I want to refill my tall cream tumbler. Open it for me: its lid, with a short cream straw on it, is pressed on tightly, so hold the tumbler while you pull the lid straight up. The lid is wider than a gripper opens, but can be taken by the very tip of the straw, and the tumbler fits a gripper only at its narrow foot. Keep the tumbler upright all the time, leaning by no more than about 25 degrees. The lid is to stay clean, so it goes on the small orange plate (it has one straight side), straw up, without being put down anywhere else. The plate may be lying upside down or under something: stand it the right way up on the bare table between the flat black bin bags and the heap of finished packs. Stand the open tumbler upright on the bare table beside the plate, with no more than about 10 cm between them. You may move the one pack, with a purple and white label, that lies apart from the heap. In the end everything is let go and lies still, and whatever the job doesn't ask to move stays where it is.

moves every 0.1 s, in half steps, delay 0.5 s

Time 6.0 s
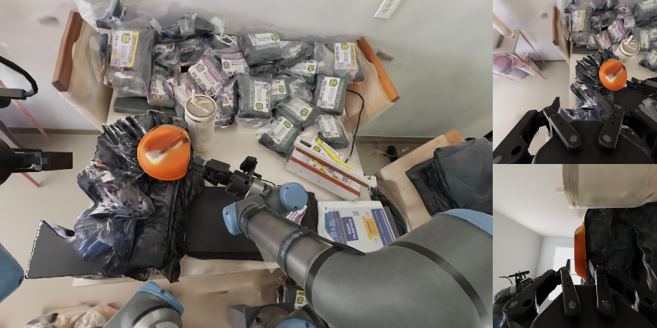C559 R484660336407481532484598510042 L427609303492587549599503510088

R500498500500500503460
R498498501500500503460
R500498500498500501460
R500500500500500500471
R500500500500500500471
R500498500501500502471
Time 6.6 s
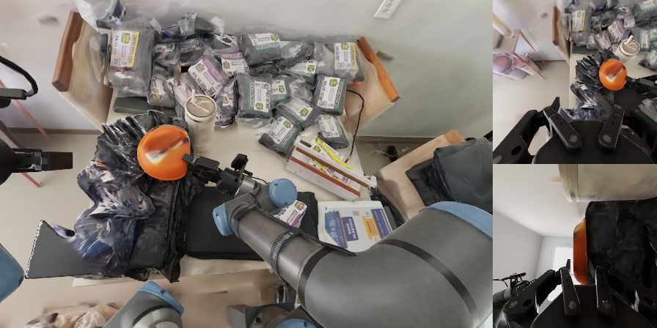C559 R482660337407481532483598510041 L427609303492587549599503510088

hold
hold
hold
hold
R507478500
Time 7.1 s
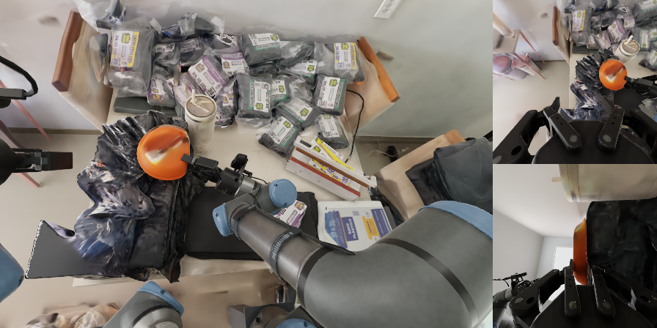C559 R482659337407480532483598510030 L427609303492587549599503510088

R525434497
R534414496
R525438497
R509480499
hold
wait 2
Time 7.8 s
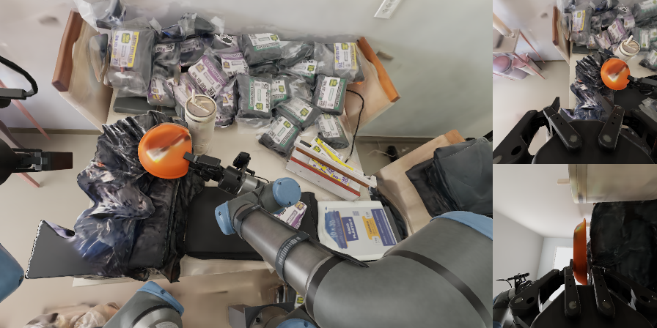C559 R486650336407480532482598509030 L427609303492587549599503510088

R504496499497500500490
R518494495487502502490
R540490487470502506490
R560488478455504509490
R574486470443504513490
R581488463435506516490
R585492458431508519490
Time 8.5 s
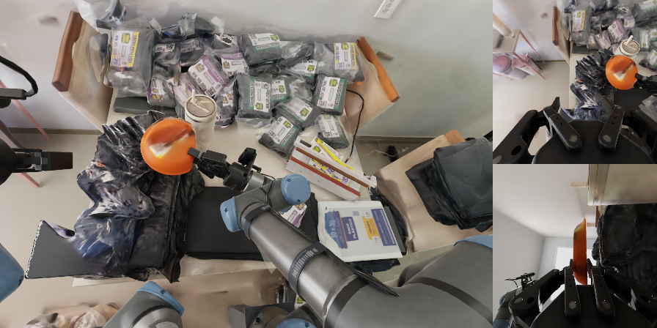C559 R488648336407481533482598507030 L427609303492587549599503510088

R586496452432510521490
R582500450434512521490
R573504451440512522490
R562506456449510521490
R546506465461508518490
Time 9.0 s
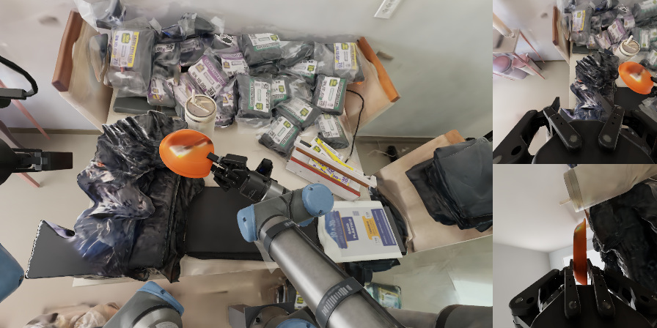C559 R504645329411488543472590466030 L427609303492587549599503510088

R528504478475504510490
R512504489488502504490
R503502498
hold
hold
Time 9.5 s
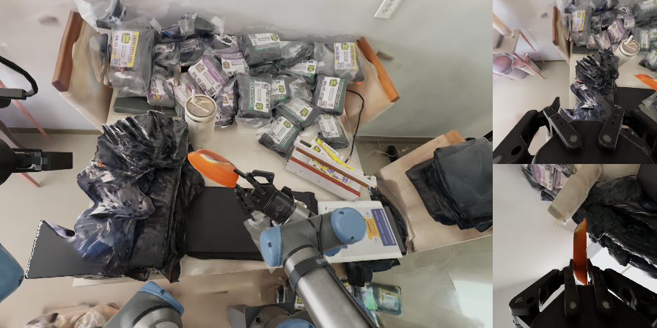C559 R520646318416496554454559434030 L427609303492587549599503510088

hold
hold
R500500500
R501502504495502503490
R502506510489504505490
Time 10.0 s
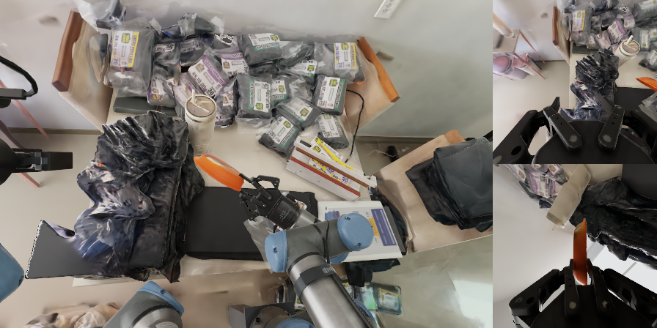C559 R521646317416497555453556432030 L427609303492587549599503510088

R503508518482506510490
R505514521476506512490
R505514528470508516490
R509518533464510518490
R509520538461512520490
R510524539458514524490
R510526542455516527490
R512530545452518529490
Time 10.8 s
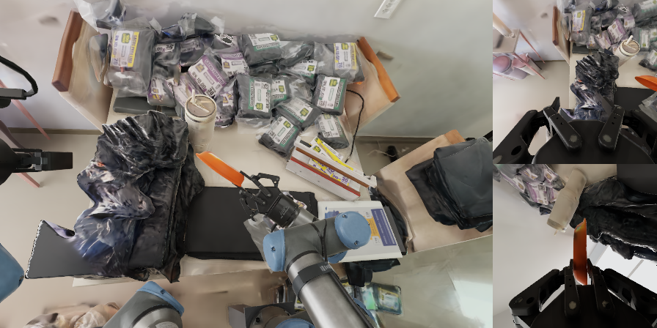C559 R522648321419499559447543427030 L427609303492587549599503510088

R513532547451520532490
R516534547450522533490
R518536546449522536490
R521538547449524536490
R519542545450526537490
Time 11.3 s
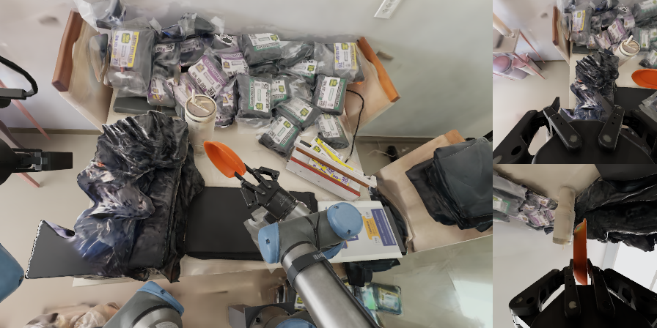C559 R524654331427506568432501427030 L427609303492587549599503510088

R521544544452528539490
R523546543453530540490
R523546540453530540490
R524544537454532539490
R524544534459532539490
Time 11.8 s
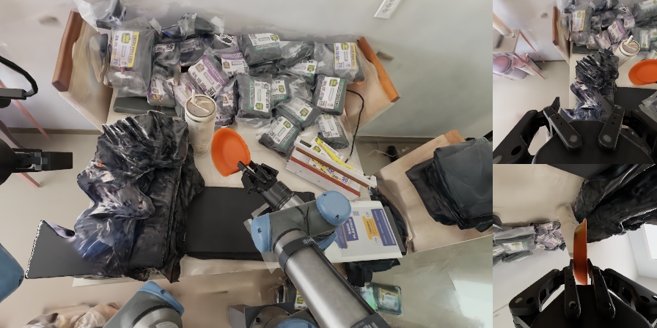C559 R528661341437514576426460446030 L427609303492587549599503510088

R525544532463534538490
R525544529466532539490
R524542527468532537490
R524538524471532535490
R523536523473530531490
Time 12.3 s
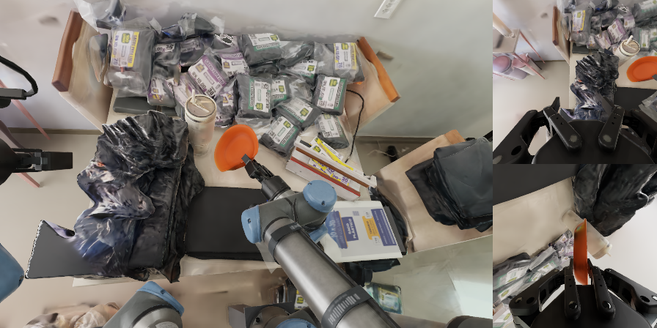C559 R533671350450525583436425484030 L427609303492587549599503510088

R523534518476528529490
R520532515480526527490
R518528512483526524490
R517524510486522522490
R514520510488518518490
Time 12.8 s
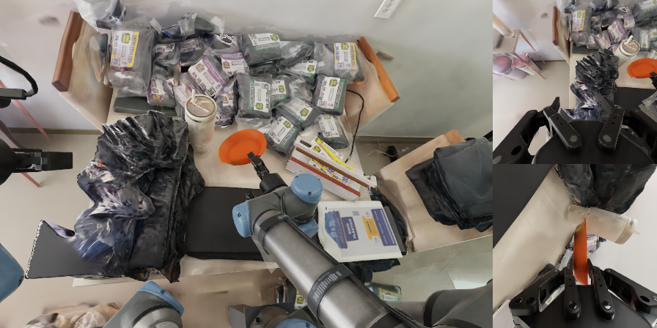C559 R539680356463534587460410518030 L427609303492587549599503510088

R512516506490514514490
R509512506492512510490
R504508502496508508490
R501504502
hold
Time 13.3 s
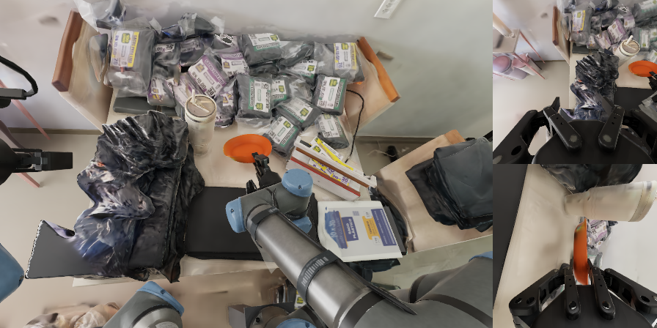C559 R543686359473539588484408536030 L427609303492587549599503510088

hold
hold
hold
R500530500497500500490
R500578503494500499490
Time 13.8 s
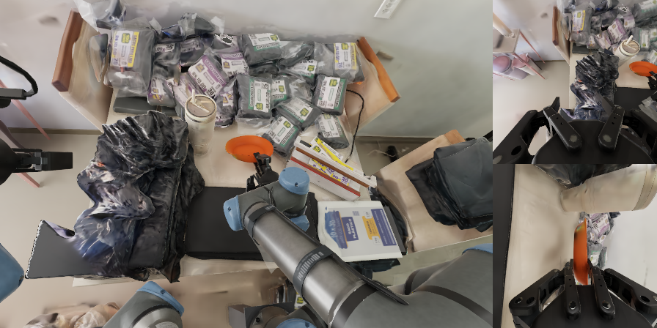C559 R544687360475540588489409539030 L427609303492587549599503510088

R500598503493500497490
R500566500
R500520500
hold
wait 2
R500500500500500500516
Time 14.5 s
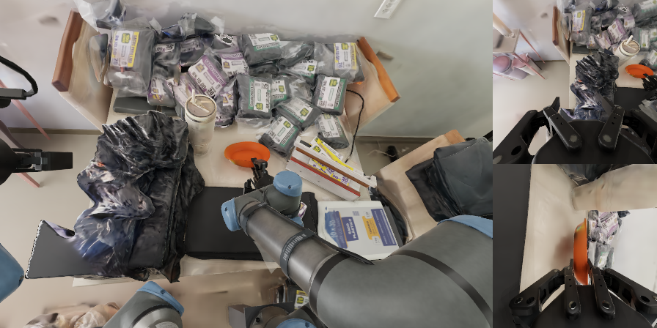C559 R544700360476544587488410542030 L427609303492587549599503510088

R500500500500500500516
R500500500500500500516
R500500500500500500509
hold
hold
hold
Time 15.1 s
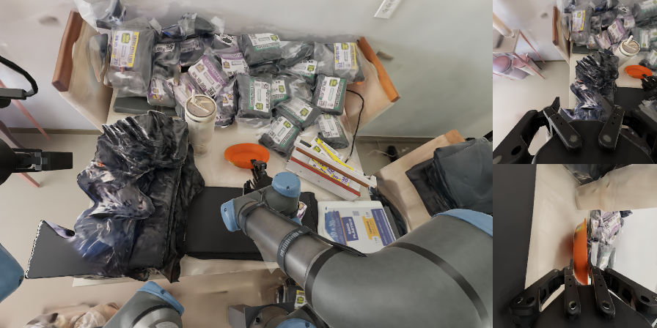C559 R544700360476544587488410542036 L427609303492587549599503510088

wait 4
R500506500490500497500
R500512500482500495500
R500520503473500492500
R500524500468500493500
R500524500467500491500
R500524497467500491500
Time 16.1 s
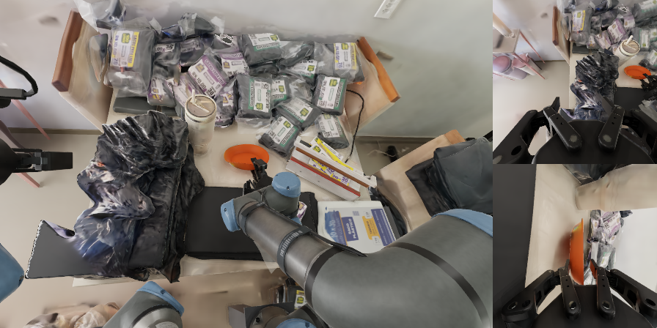C559 R544700360476545586488410543045 L427609303492587549599503510088

R502522499470500492500
R502522499470500492500
R503514490475500493500
R505508482478500493500
R507498478485500496500
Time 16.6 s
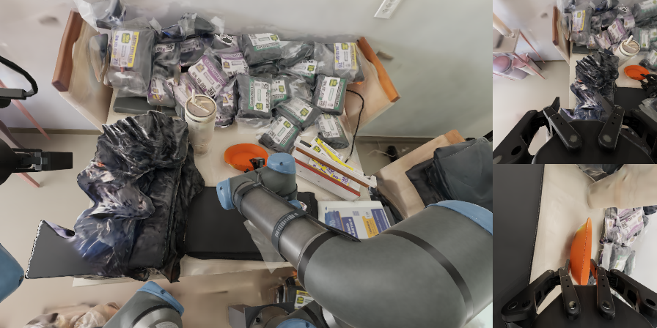C559 R544706360480567571482426564045 L427609303492587549599503510088

R505494482489500498500
R504490485494500499500
R504490488494500499500
R504484485
R505478482
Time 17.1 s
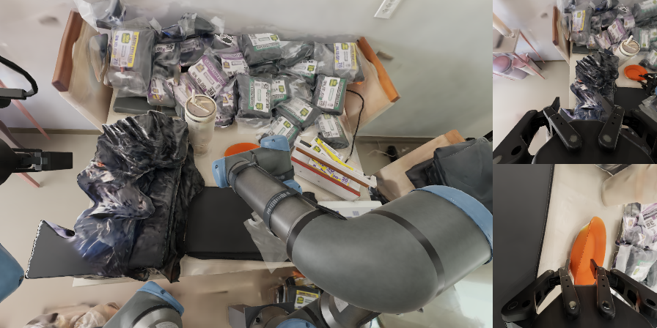C559 R545708357483579559478439576045 L427609303492587549599503510088

R507472478
R507474478
R505480482
R500490490
R499496496
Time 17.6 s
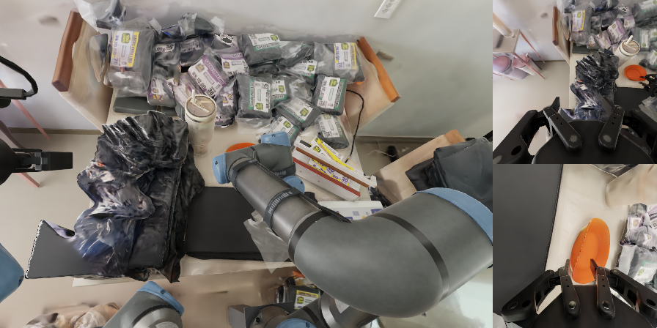C559 R546705354484581556478442578045 L427609303492587549599503510088

hold
hold
hold
R497498502504498502500
R487496509509490506500
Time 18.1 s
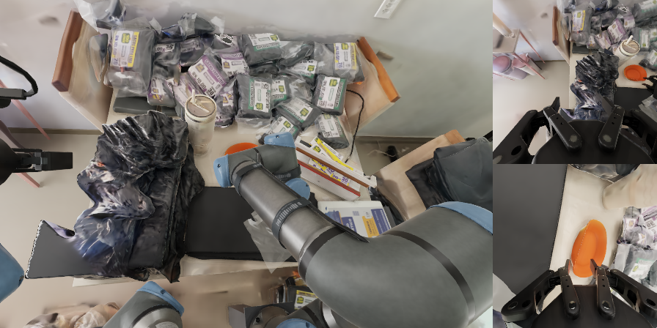C559 R546701351484581556478442578045 L427609303492587549599503510088

R471488518518478512500
R460474526528464515500
R451458532538454515500
R448440534551446513500
R451422527561442511500
R457406515572440506500
R467396501578442499500
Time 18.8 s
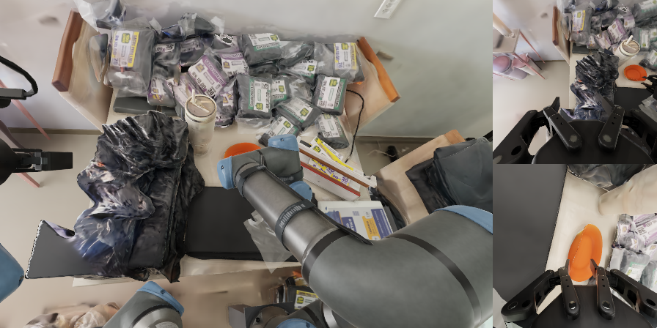C559 R541698354469572562471431566045 L427609303492587549599503510088

R476396487583446493500
R486402473581452490500
R495414465577460488500
R498432462567468487500
R501452467554476489500
